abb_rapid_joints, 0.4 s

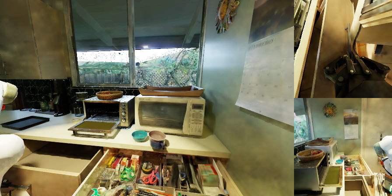R joints 63 43 35 -129 -70 99 56, 96 369 90, 75 -31 -59, -66 -27 -70, 13. Camera 25 -580 689, 86 48 -19, 49 -87 0
MoveAbsJ [62.8,43.1,34.6,-128.9,-70.0,98.8,56.5], vmax, fine, tool0;
g_MoveTo 13.2;

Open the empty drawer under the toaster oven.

MoveAbsJ [62.0,42.0,35.4,-129.7,-69.3,100.1,56.0], vmax, fine, tool0;
g_MoveTo 26.3;
